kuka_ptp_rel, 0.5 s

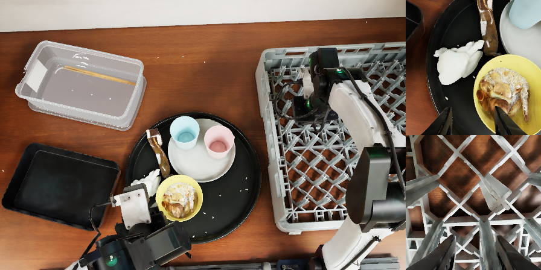R joints -1 110 83 -57 2 0, 386 -261 78, 12 -4 -99, 0 -100 4, 33. L joints -65 45 33 -60 -36 -75, 153 149 129, 64 1 -77, 20 -97 15, 35. Camera 33 28 902, 36 -1 -93, -4 -100 0

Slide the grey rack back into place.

R: PTP_REL {A1 -0.15, A2 0.27, A3 0.42, A4 -0.30, A5 -0.26, A6 -0.29}
R: GRIP(31.7)
L: PTP_REL {A1 0.20, A2 -0.17, A3 0.19, A4 0.11, A5 0.11, A6 0.30}
L: GRIP(35.9)
